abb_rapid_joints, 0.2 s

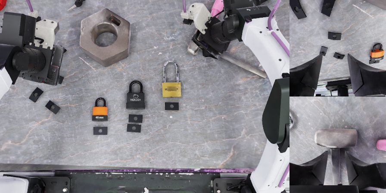R joints 8 126 93 -46 -22 -52, 428 -199 19, 12 40 -91, 90 -44 -8, 42. L joints -7 96 69 -49 0 6, 318 267 95, 24 -4 -97, -23 -97 -2, 59. Camera 142 -6 851, 15 0 -99, 1 -100 0
T_ROB_R: MoveAbsJ [8.3,126.5,92.9,-45.7,-22.0,-52.3], vmax, fine, tool0;
T_ROB_R: g_MoveTo 42.0;
T_ROB_L: MoveAbsJ [-7.2,95.6,69.3,-49.1,0.3,6.1], vmax, fine, tool0;
T_ROB_L: g_MoveTo 58.9;

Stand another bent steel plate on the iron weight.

T_ROB_R: g_MoveTo 41.7;
T_ROB_L: MoveAbsJ [-6.4,96.7,62.9,-37.3,3.3,11.2], vmax, fine, tool0;
T_ROB_L: g_MoveTo 59.8;
